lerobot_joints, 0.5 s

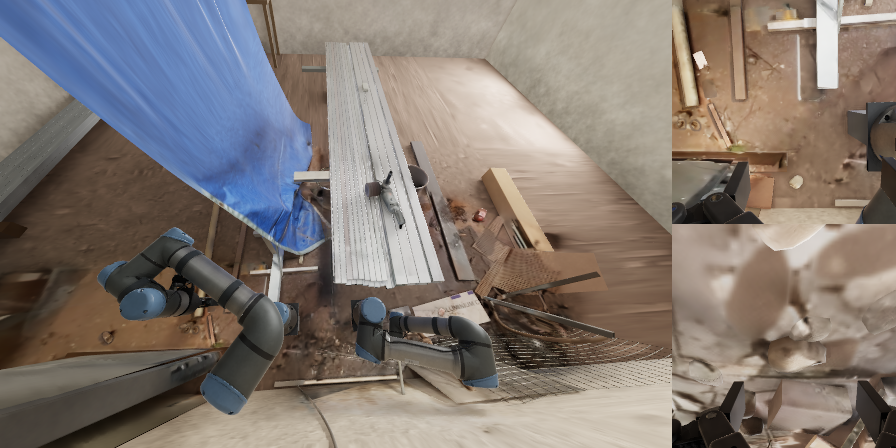R joints -194 -164 -142 246 -99 -17, -138 -433 50, 5 -53 -85, 100 8 0, 76. L joints -215 -104 95 92 97 -127, 40 463 725, 18 3 -98, 1 -100 -3, 87. Camera -118 -8 1564, 51 -6 -86, -5 -100 4
{"right_j1.pos": -193.7, "right_j2.pos": -163.9, "right_j3.pos": -141.7, "right_j4.pos": 246.1, "right_j5.pos": -99.4, "right_j6.pos": -16.9, "right_grip.pos": 87, "left_j1.pos": -214.8, "left_j2.pos": -104.5, "left_j3.pos": 95.4, "left_j4.pos": 91.6, "left_j5.pos": 97.4, "left_j6.pos": -126.7, "left_grip.pos": 100}

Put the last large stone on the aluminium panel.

{"right_j1.pos": -191.1, "right_j2.pos": -169.2, "right_j3.pos": -137.3, "right_j4.pos": 247.6, "right_j5.pos": -97.8, "right_j6.pos": -14.1, "right_grip.pos": 82, "left_j1.pos": -214.8, "left_j2.pos": -104.5, "left_j3.pos": 95.4, "left_j4.pos": 91.6, "left_j5.pos": 97.4, "left_j6.pos": -126.7, "left_grip.pos": 100}
